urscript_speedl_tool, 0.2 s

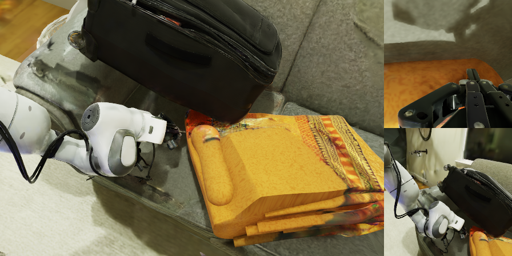R -35 794 469, 59 75 32, -39 -9 92, 0. Camera 840, 0 85 52, 100 0 0

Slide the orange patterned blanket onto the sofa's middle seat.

speedl(in_tool([-0.001, -0.001, -0.002, 0.00, 0.02, -0.01]), a=5)
rq_move(255)
